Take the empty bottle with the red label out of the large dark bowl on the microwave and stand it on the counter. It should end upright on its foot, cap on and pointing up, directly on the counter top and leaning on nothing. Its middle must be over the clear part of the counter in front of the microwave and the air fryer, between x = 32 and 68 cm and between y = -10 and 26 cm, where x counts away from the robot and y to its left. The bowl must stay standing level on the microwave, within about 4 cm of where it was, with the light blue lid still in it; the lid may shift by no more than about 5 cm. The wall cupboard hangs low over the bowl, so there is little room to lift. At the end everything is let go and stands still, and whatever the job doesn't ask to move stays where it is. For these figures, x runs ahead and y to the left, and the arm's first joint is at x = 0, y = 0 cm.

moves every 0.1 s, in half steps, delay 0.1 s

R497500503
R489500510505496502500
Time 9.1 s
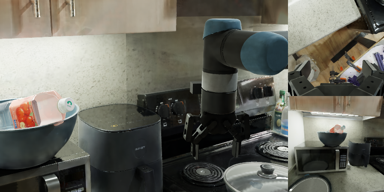C513 R542581442500600503599499511085

R476498520511492505500
R457496531517486506500
R439494543525480509500
R418492551532474512500
R400488556537468515500
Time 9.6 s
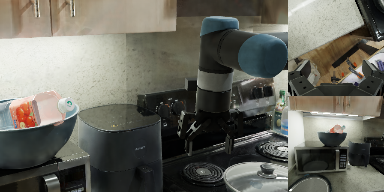C513 R538580446497599510599501515085

R382482557545464518500
R366474554547460521500
R350466547553458524500
R339456535556454527500
R331448521559454531500
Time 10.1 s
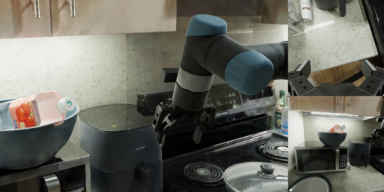C513 R520576454483594531594505534085

R327440504560452533500
R327434484559454535500
R331428466559454535500
R341424448556456536500
R352422434555458538500
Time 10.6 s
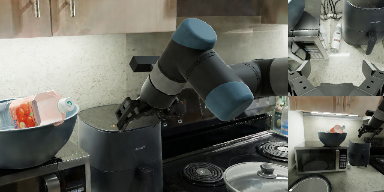C513 R494566455458575551581506558085

R366422422551460538500
R381424414549464537500
R399428408544466535500
R416434408540470533500
R432444412533474530500
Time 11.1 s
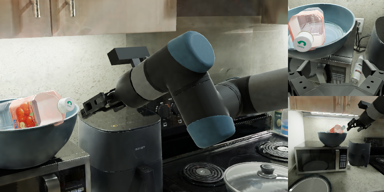C513 R475554446436552557568503573085

R447454422528478526500
R461464434521484521500
R474478451515488515500
R483490468509492509500
R491498481505496504500
